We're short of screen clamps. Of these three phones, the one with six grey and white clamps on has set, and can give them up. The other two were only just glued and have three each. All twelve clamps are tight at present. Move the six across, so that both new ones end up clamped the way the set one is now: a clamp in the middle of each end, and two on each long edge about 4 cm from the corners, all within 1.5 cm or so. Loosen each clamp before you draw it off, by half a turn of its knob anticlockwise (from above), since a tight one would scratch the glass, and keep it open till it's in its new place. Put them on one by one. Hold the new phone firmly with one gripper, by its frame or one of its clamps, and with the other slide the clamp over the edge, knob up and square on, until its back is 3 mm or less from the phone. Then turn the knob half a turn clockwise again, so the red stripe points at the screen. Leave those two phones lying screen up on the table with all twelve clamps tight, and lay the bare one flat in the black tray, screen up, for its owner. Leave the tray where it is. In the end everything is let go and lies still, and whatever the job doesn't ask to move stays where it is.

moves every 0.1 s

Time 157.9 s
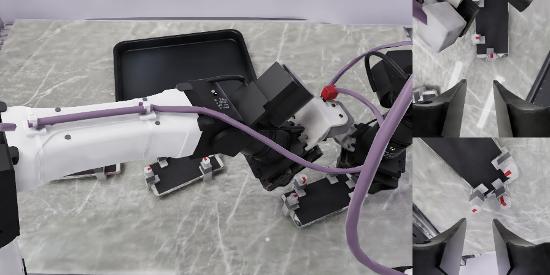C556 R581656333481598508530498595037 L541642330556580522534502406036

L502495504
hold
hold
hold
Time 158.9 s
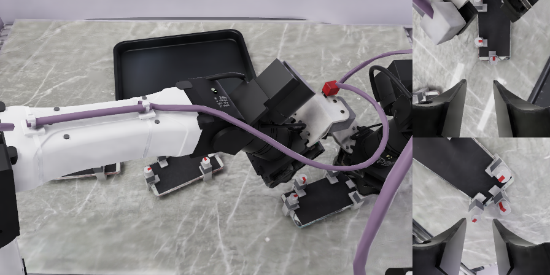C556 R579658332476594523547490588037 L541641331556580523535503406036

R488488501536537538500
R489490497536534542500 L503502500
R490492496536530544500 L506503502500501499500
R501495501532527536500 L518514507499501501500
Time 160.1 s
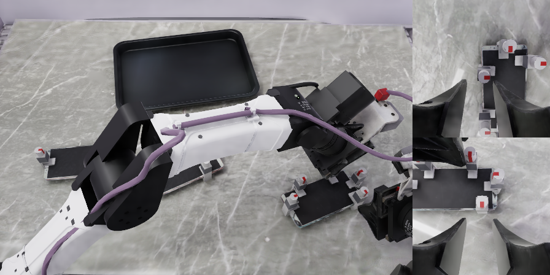C556 R582665324469549581593497537037 L570660345555580523535503406036

R501491507506499500500 L498500495499502502500
R502492506506500500500 L497503494499502502500
R501494504504500500500 L496505494499502503500
R500498502 L496505494499502503500
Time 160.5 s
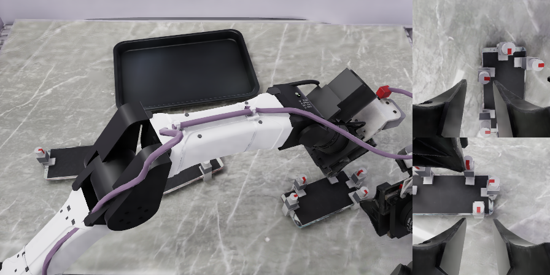C556 R583663326469545584593494537037 L570659345556580523535503406036

L496505494499502503500
L497505494499502502500
L498504495
L498504495
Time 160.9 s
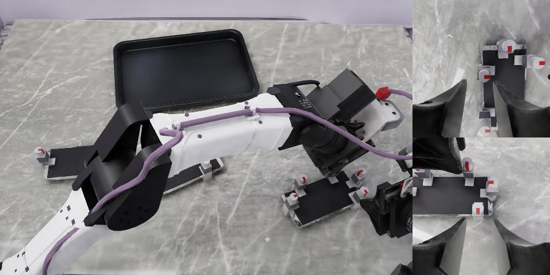C556 R583663326469544584593494537037 L569660345555580523535503406036

L498503495
L498503496
L500500498
L501496500
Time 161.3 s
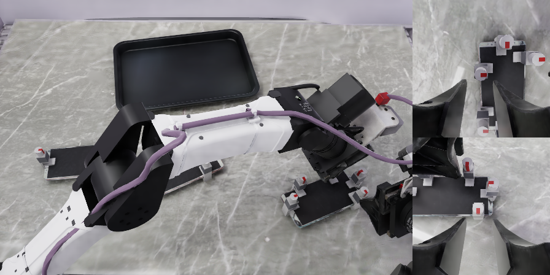C556 R583663326469544584593494537037 L569661344554581521533503406036

L501496500
L501496501
L500497501
L500497501
L500497501
L500496501
L501496501
L501496501
R505499507501503499500 L505500502
R508498514504505498500 L508504504501500498500
R505502517504504499500 L511511504
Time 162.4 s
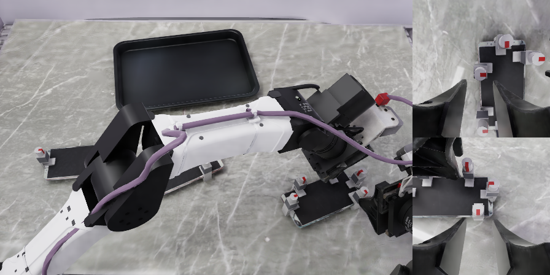C556 R583664327470544584593494536037 L569662343554582521533503406036

R503505519504503499500 L513518505
R499509516502501501500 L514522505
R497512514501500501500 L513525504500500500500
R499509510501501501500 L511520504
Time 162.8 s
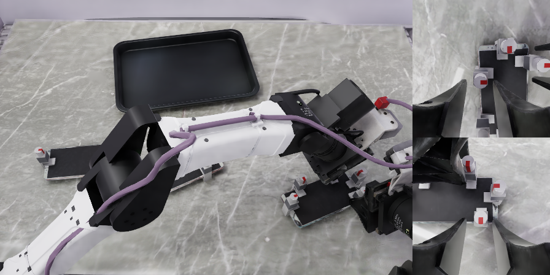C556 R580669329467546582592498538037 L570665344554581521533503406036

R500505509501501500500 L510513503
R503498509503501499500 L508507502
R504495508504501498500 L506506502
R504495506503501498500 L506506501
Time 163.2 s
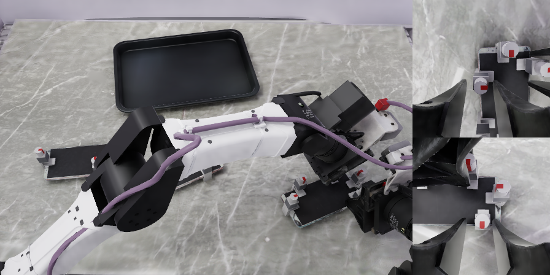C556 R580671330467547582592499538037 L571666344554581521533503406036

R504495505503501498500 L506506501
R503496505503501499500 L506507501
R503495505503501499500 L504508501
R503495504503501499500 L502506501
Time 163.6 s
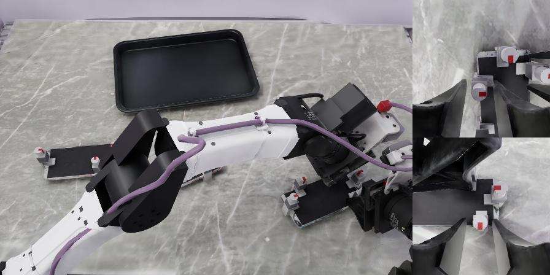C556 R580671330467546583593498538037 L572668344554581521533503406036

R502497503 L501502501
R501499502 L501497501
L501495501
L501496501
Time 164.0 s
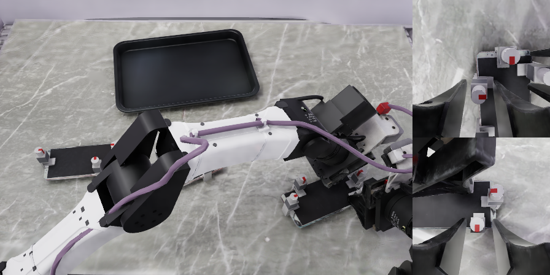C556 R581670331468545584593497537037 L572669345554581521533503406036

L500496501
L500497501
L500497501
L500497501
L500497500
L500497500
L500498501
R500500499500500500464 L500499500500500500464
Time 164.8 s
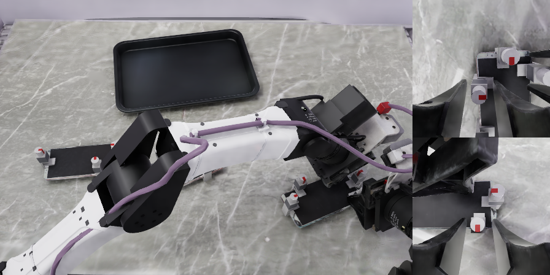C556 R581670331468545583593497537031 L573669345554581521533503406030

R500500500500500500464 L500500500500500500464
R500500500500500500476 L500500500500500500477
R500500500500500500485 L499501500500500500483
R500500500500500500485 L500501500500500500483
R500500500500500500485 L500501500500500500483
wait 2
R493498496495500498490 L499499501495500498490
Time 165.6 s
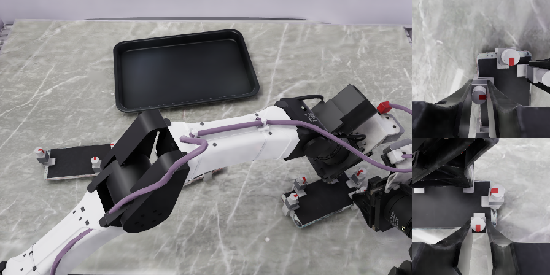C556 R581670331468545583593497537016 L573668345555581521533503406018

R486495493491500497490 L499498502490500496490
R487495493491500497490 L499498502490500496490
R491496493492501500490 L501498498491501496490
R503496498496505500490 L503498497493501497490
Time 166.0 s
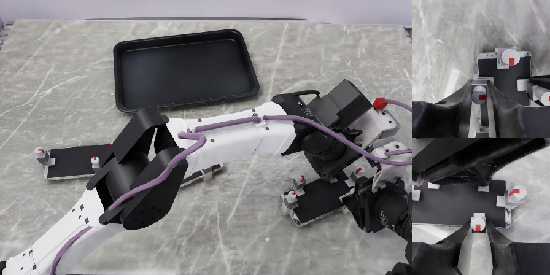C556 R575670329466550579591496542016 L572668345556581518533498406018

R506494500498505500490 L503498497495501498490
R505495501499504500490 L503498497495500498490
R505495500499503499490 L502498497495500498490
R503495501 L501498498496500498490
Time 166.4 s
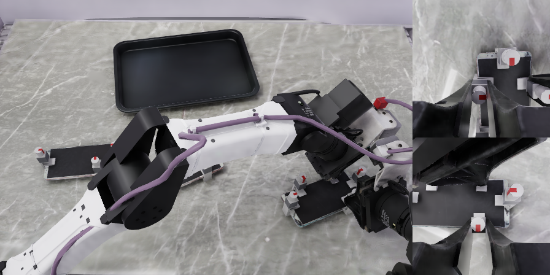C556 R576669329468552579592497538016 L573668345556581516532496405018

R502496501 L501498499497500498490
R501497501
R500498501
R500498501
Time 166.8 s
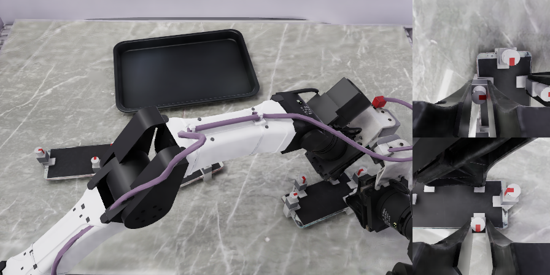C556 R577669329470553579593497537016 L573668344557581513532493406018

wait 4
R500498503
R501496505501502500490 L500499502
R500495506502501500490 L500499502
R499494508 L500499503
R498497506503499501490 L500499507503499500490
R497500504503498501490 L500498511505499501490
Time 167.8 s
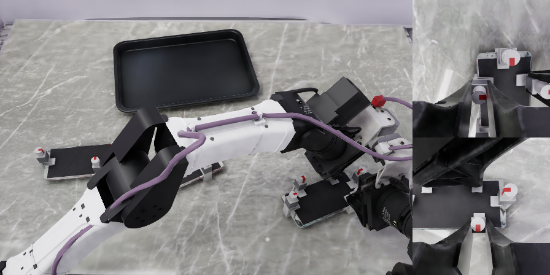C556 R577669329471553580593497536016 L573668345557581513532493406018

R495502500504497503490 L500500508507499502490
R491503497504495504490 L500502506509499503490
R496506495506497504490 L499505502509499504490
R501507496508500503490 L499507499508500505490
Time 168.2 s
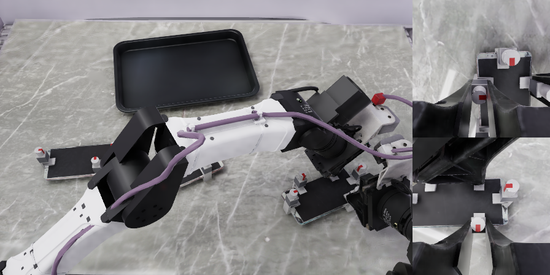C556 R578668330471549582594497535016 L573668346557580517534496406018

R501508496506500502490 L498507499507500504490
R497507496503498502490 L499507497506501504490
R493506497501496502490 L498507497505501504490
R493506498500495502490 L497508497505501504490
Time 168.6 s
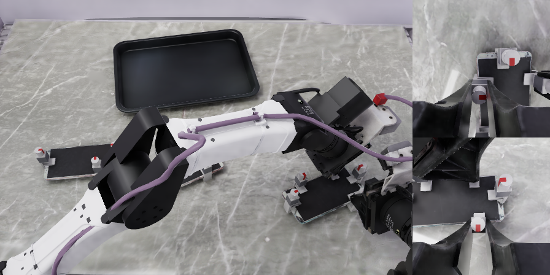C556 R579669329473545585595495532016 L573668347557580519534498406018

R493506498500495502490 L497508497504501504490
R493506498500495502490 L497508497504501504490
R494504499501496501490 L498506497503501503490
R497502500 L498505498502501502490
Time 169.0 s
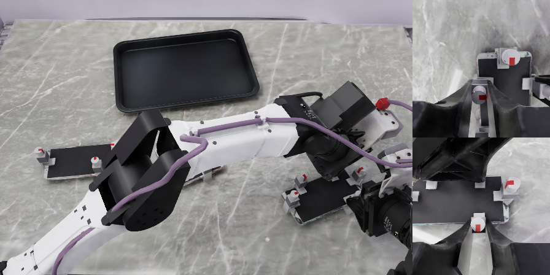C556 R577670329469545584593498536016 L573668346555581521534502406018

L497505499
L497504500
L497504499
L497504499
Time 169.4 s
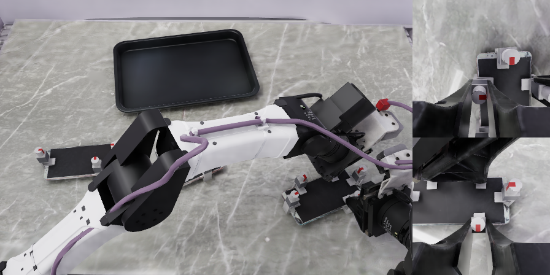C556 R577670329468544584593497536016 L573668346556580522534502406018

L497504499
L497504499
L497504499
L497504499
L497504499
L497504499
L497504499
R501497504495500498490 L498501499495500500490
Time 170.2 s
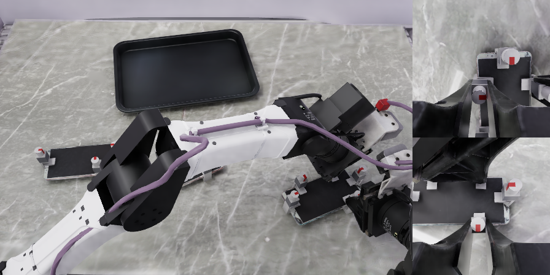C556 R577670329468544584593497536016 L573668346556580522533502406018

R502494508491500496490 L498497498490501498490
R504491511493501495490 L498498498490501498490
R506489512497503496490 L500497495491502498490
R506491511502503497490 L500498497493500498490
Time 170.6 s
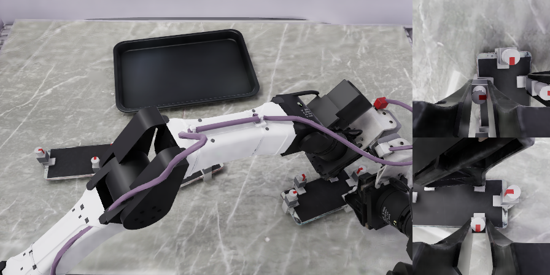C556 R577670331469551580593498538016 L573668346557580518532499405018

R504491511503503498490 L500498497494500499490
R499493511502501499490 L500498498494499499490
R496493511501499500490 L501498498495499499490
R496495509 L501497501497499499490
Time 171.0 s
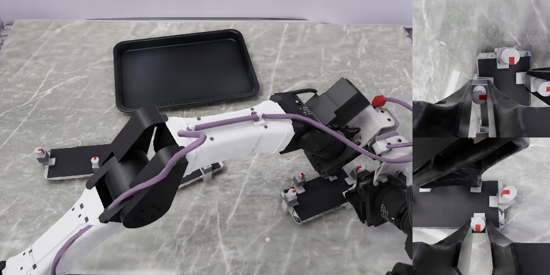C556 R577670332470552580593496538016 L572668347557580518532498405018

R496497505502499502490 L502496503499499499490
R496497501503499503490 L502499501501499500490
R494500497502497504490 L503501498503499502490
R498501496504499504490 L503502496503499502490
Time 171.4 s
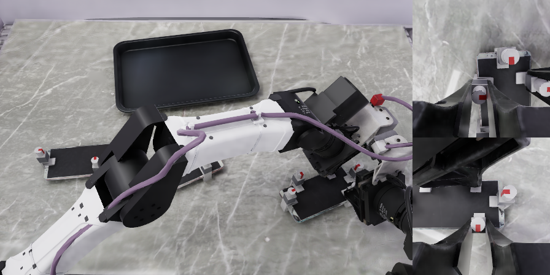C556 R577670333469550581592495538016 L572668347557580518533499405018

R501502495505501505490 L504504493504500503490
R501502496504501504490 L503504493502500502490
R500502497502500503490 L503504495
R500501498 L503504495
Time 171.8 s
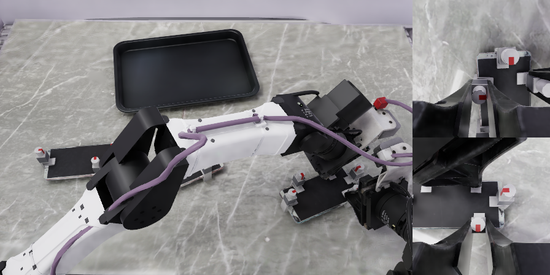C556 R577670332468544584593496537016 L572668347556581521532502405018

L503503495
L503503495
L503504495
L502503495
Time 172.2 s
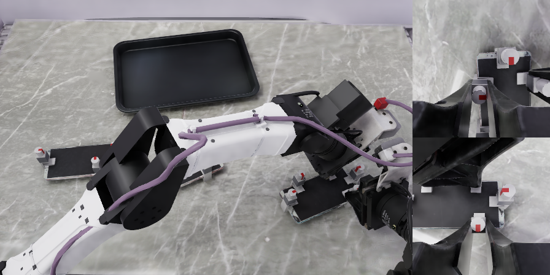C556 R578670332468544584593496537016 L572668347555581521532503405018

L502503495
L502503496
L502503496
L501503497
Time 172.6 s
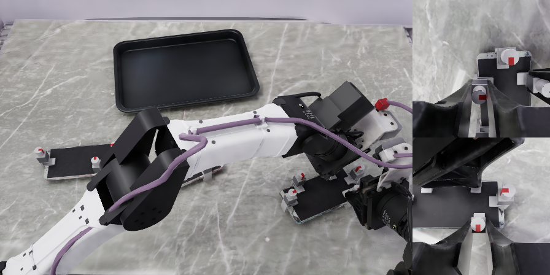C556 R578670332468544584593497537016 L572668347555581522533504406018

L501503497
L501503497
L501503497
L501503497
L501503497
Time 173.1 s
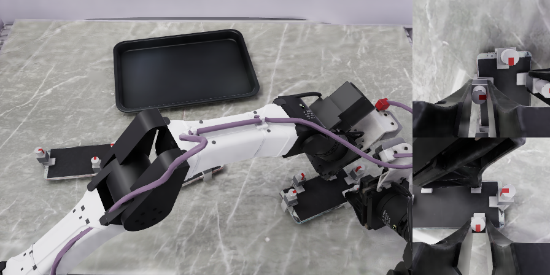C556 R578670332468544584593496537016 L572668347555581522533504406018

L501503498
L501503498
L501503498
L501502498
L501503498
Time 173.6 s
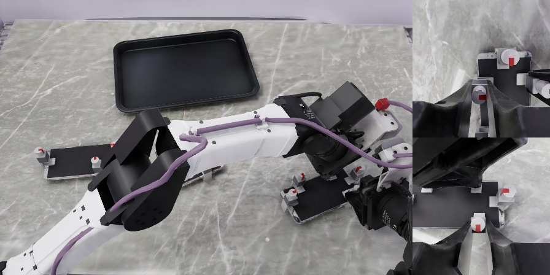C556 R578670332468544584593496537016 L572668347555581522533503406018

L501502498
L500502498
L500502498
L500502498
L500502498
R500500500500500500521 L500501499
R500500500500500500521 L500501500
R500500500500500500520 L500501500500500500519
L500501500500500500519
